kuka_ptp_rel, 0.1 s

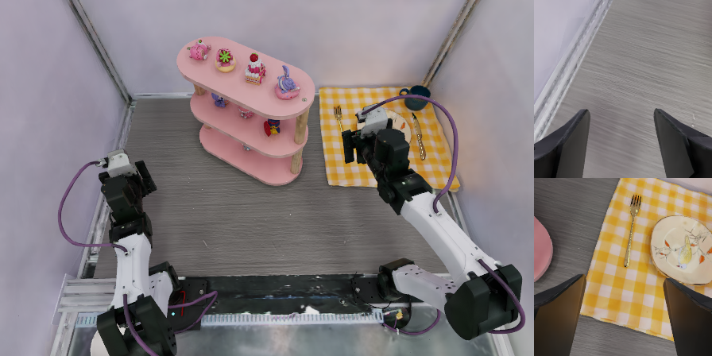R joints 17 61 48 -6 10 -8, 355 -228 239, 94 12 -31, 19 -96 19, 70. L joints 21 48 22 10 1 0, 295 414 162, 91 33 -26, 34 -94 1, 60. Camera -174 26 955, 50 0 -87, -1 -100 -1

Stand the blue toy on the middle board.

R: PTP_REL {A1 -0.11, A2 0.01, A3 0.01, A4 -0.03, A5 -0.26, A6 -0.06}
R: GRIP(71.3)
L: GRIP(60.0)
